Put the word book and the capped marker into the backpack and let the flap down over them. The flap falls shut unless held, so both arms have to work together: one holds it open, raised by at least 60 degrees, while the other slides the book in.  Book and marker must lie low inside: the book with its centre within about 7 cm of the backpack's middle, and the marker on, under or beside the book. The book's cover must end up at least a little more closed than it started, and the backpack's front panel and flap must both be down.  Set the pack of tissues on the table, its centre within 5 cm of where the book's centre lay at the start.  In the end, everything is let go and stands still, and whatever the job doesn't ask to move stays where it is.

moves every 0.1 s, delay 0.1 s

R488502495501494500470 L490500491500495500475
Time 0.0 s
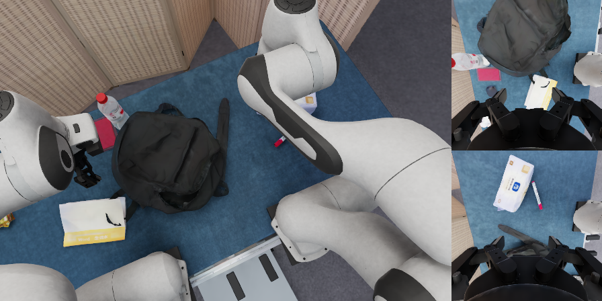C573 R526681345499600500540501408085e574599236 L412685295502600498542498409085e458598188

R476504489501487500470 L480500483500491500475
R467506485502483500474 L470500473500486500479
R464508482502481501482 L465501465500483500489
R464510482502481501491 L463502461499481500500
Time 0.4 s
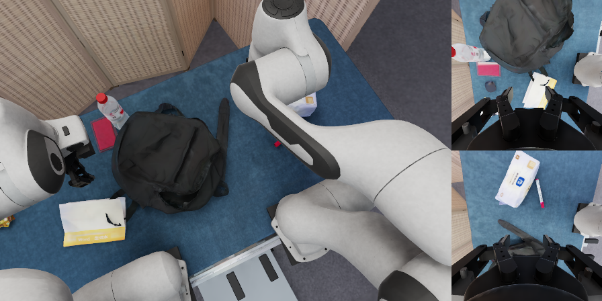C573 R518681342500600502552502414055e576599237 L405684291503600500551498414060e461598188

R475510486501486501500 L476503469499486501500
R476510486501486501500 L477503469499486501500
R475510486500485502500 L476503468498485501500
R470511484500483502500 L470504464498483500500
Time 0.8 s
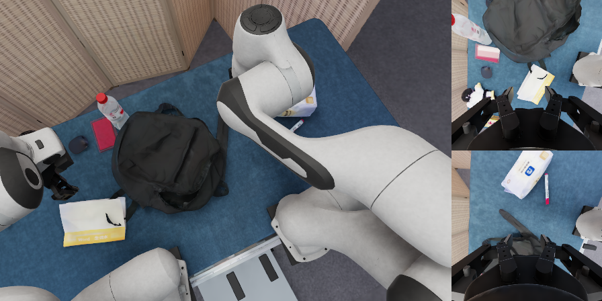C573 R511683339499600504562504422055e578599238 L397684284503600501561499421060e464599187

R476510487500487502500 L477504470498486500500
R474511487500486501500 L476504468498486500500
R472512486500484501500 L476504466498484500500
R467513484500482501500 L473503462498482500500
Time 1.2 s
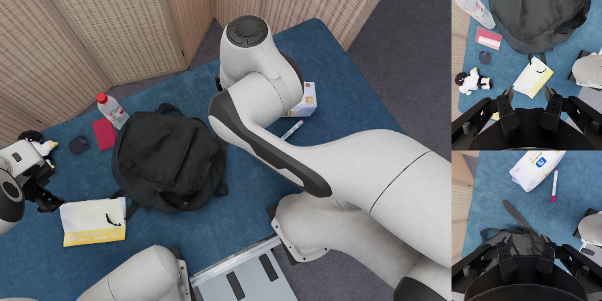C573 R504684335498600506573506432055e579599239 L388684275503600501572499431060e467600187

R464513483500481501500 L472503457498481500500
R463514483500481501500 L473503455498480500500
R464513483500481501500 L475502455499480500500
R464513483500481501500 L479502454499480500500
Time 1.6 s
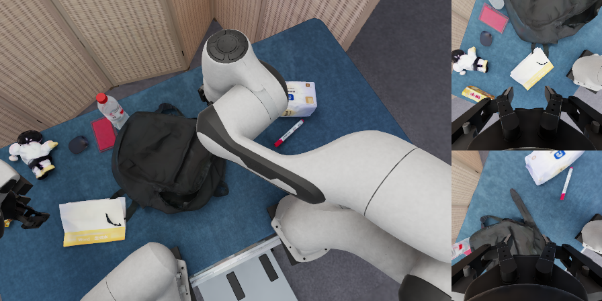C573 R494685330496600507584507447055e580598242 L379684264503600501583498445060e470600188

R463513483500480501500 L481502453498481500500
R463512484500481501500 L483502453498481500500
R463512484499481501500 L486503452498481500500
R462511485499481501500 L488503451498480500500
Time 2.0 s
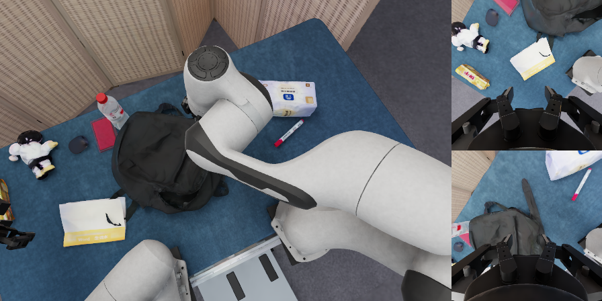C573 R485688325494599509593509464055e579596246 L372684251502600502592499462060e473601190

R461510485499481501500 L490503450499480499500
R461511485499481501500 L492503449499481499500
R461511485499481501500 L494502449499481499500
R461512485499481501500 L495502449498481500500
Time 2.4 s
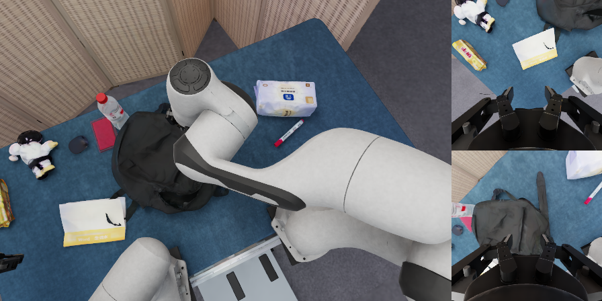C573 R474690320490599509598511484055e576594251 L367684235502600502598498482060e478602192

R471510489498486500500 L498502463498486500500
R471511489498486500500 L498502463498486499500
R469512488498484501500 L497502460498485499500
R464513486498482502500 L495502453498482499500
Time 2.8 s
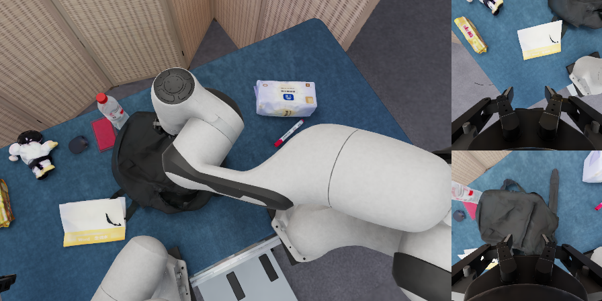C573 R467691317489599508599511498055e572593255 L366684225501600503600499495060e480603194

R472512488498487501500 L496501463499486499500
R468515487498485501500 L496501465499487499500
R463517485499481501500 L495501467498487499500
R466516486499483501500 L495501472498489498500
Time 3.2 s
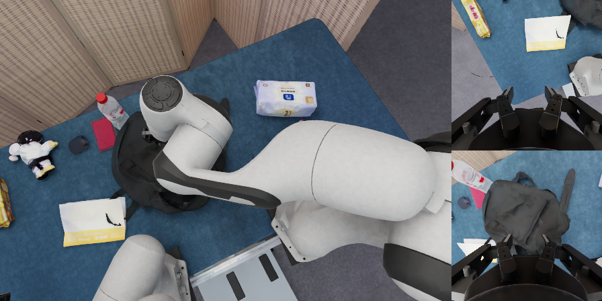C573 R458694313486599507598513516055e567592259 L365684213501600503599499510060e482603196

R462519484498481501500 L496502480498493498500
R459522483498479501500 L497502488498496498500
R465520486498482501500 L498503493497497498500
R462523485498481501500 L499503494497498498500
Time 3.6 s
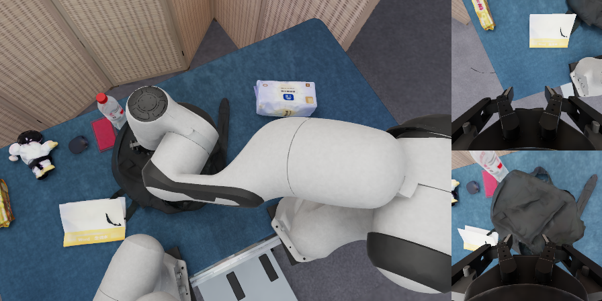C573 R450698309484599505594514532055e561591263 L364684209500600504599499515060e483603196

R460525484498479502500 L499503495497498498500
R465522486498482502500 L499503495498498498500
R463524485498481501500 L499502496
R460526484498479501500 L499501497
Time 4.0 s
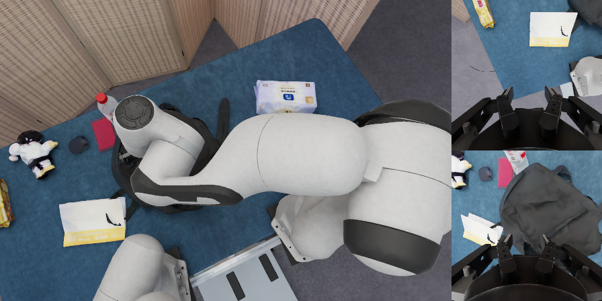C573 R440703304481598501585516551055e552591268 L364684209501600502599498516060e482602197

R465523486498482501500 L500500498
R462525484497481502500
R460527483497479502500
R465524486497482502500
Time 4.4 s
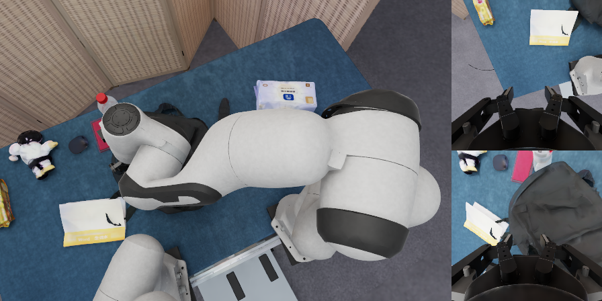C573 R432708300480598498575517565055e544592272 L364685208502600502598498517060e481602197

R462526485497481502500
R459527484498479502500
R464524486498483501500
R461526484497481502500
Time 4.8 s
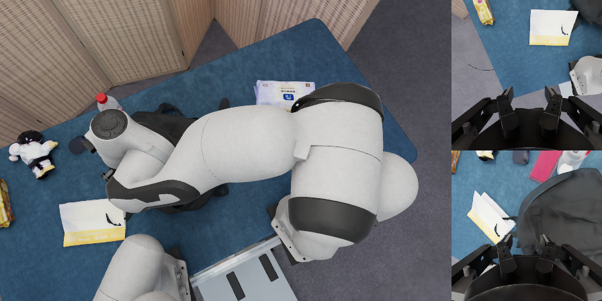C573 R423713296479598493560518578055e535595276 L364685208502600502598497517060e481602197

R459527483497479502500
R464524485497482502500
R461526484497482502500
R459528483497480502500
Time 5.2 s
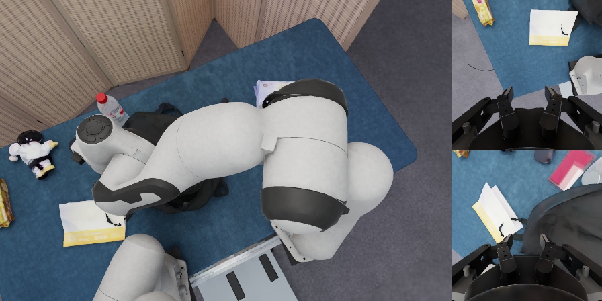C573 R414719292480597489544520588055e526599279 L364685208502600502599497517060e481602197

R464525486497482502500
R461527485497481502500
R460528485497479502500
R465525487497482501500
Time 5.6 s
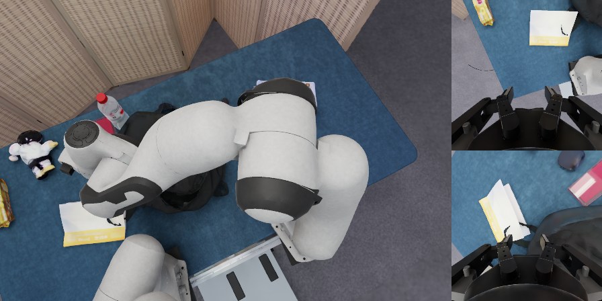C573 R405724287480597484527522594055e517604283 L364684208502600502599497517060e481602197

R466525488497482500500
R469524489497482499500
R471522490497483499500
R475520492498485499500
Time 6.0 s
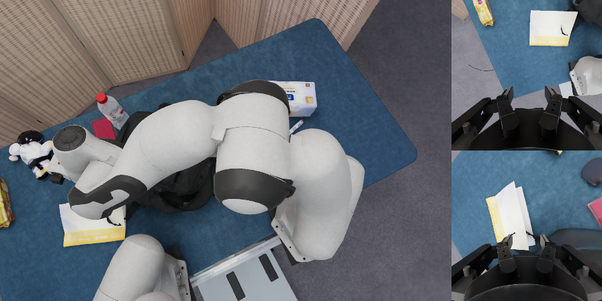C573 R396729283481596479510523597055e509610286 L364684208502600502599498517060e481602197

R478518493498487499500
R482516494498489499500
R485514495498491499500
R488512495498492498500
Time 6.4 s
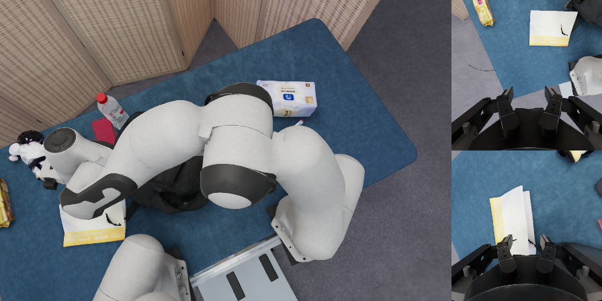C573 R391733281482595476499524597055e504616288 L364684208502600502599498517060e481602197

R489511495498492498500
R490511495498492498500
R490511495498492498500
R492511496499493498500
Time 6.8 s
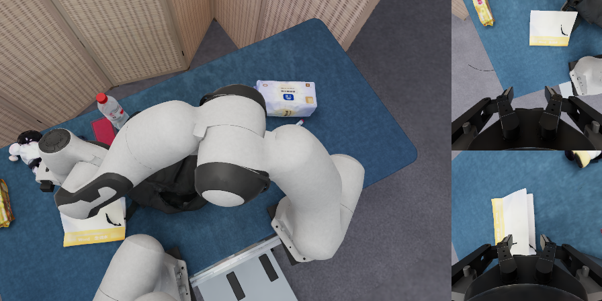C573 R388734279483595475494525597055e501618289 L364684208502600502599498517060e481602197

R494510497499495498500
R496509498499496498500
R498507498499497498500
R499507498499497498500
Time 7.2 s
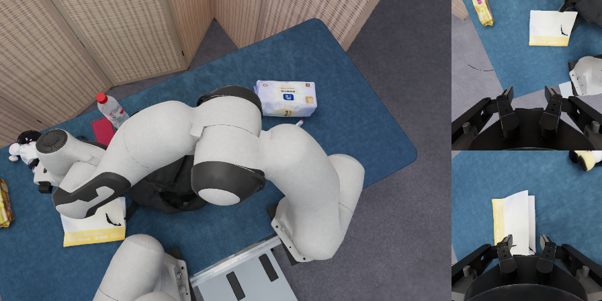C573 R386735279484595474491525596055e500620290 L364684208502600502599497517060e481602197

R499506498499497498500
R500506498499497498500
R499506499
R499504500
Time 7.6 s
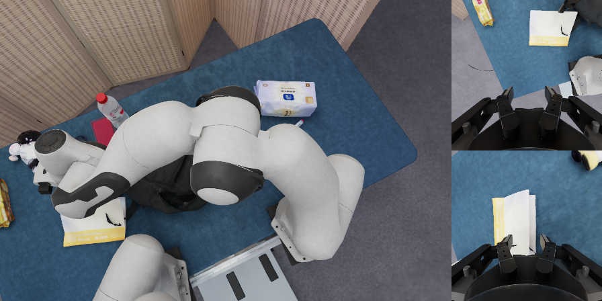C573 R386736279485595474489525596055e499621290 L364684208502600502599497517060e481602197

R499502501
hold
hold
hold
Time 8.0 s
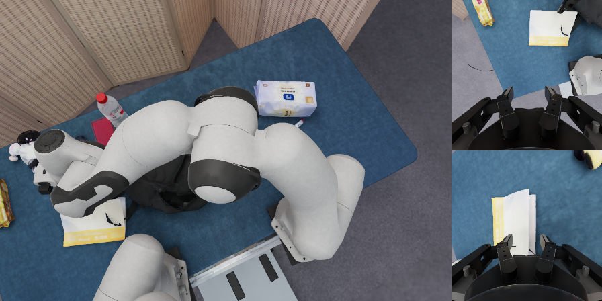C573 R386737279486595473489526596055e499622291 L364684208502600502599497517060e481602197

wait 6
R500508497
R499517494
R497526491
R494534488
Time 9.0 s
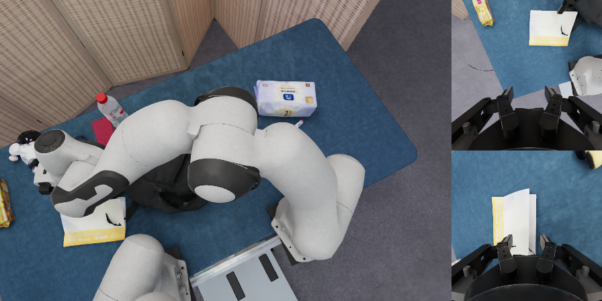C573 R386739278487595472488526596055e498623291 L364684208502600502599497517060e481602197

R490536487
R487535488
R486526491
R487518495501502502500
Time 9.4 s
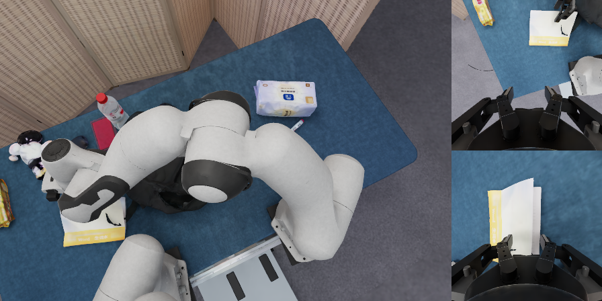C573 R387748274489595471487527595055e495627292 L364684208502600502599497517060e481602197

R488510499502502502460
R489505501502502503460
R490503502502502503460
R491503501502503502460
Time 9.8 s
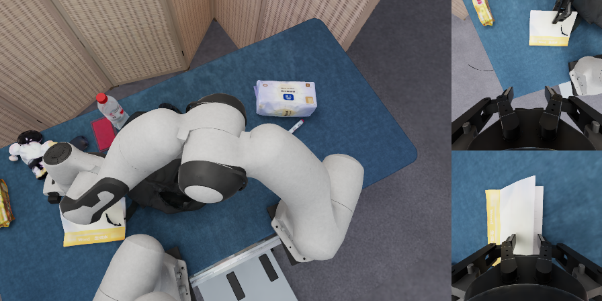C573 R386751274489595471486527595038e493630292 L364684208502600502599497517060e481602197

R492503501502502502466
R494505501502502502470
R496508502502502501471
R497508502502502501471
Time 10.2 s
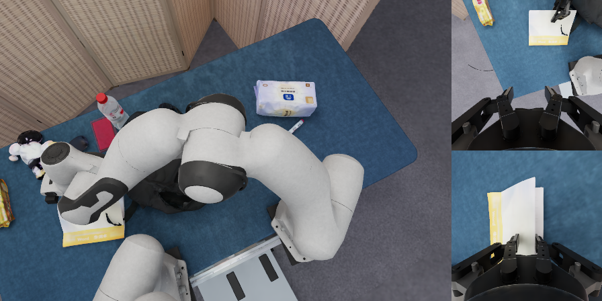C573 R384749273488595471486527595029e493630291 L364684208502600502599497517060e481602197

R497509502502502501471
R497509503502502501490
R497509503502502501490
R497509503502502501490
R497509503502502501490
R492508502502502501490
R486508502502502501490
R480508501502502501490
R476510501502502501490
R473513501502503501474
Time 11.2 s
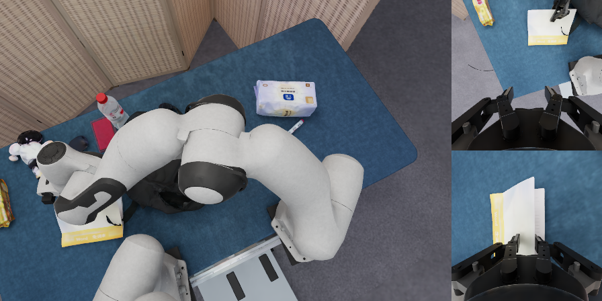C573 R383747272488595471486528595025e493630291 L364684208502600502599497517060e481602197

R472517502502503501476
R471520503503502501478
R470523504503502502480
R469524504504502502481
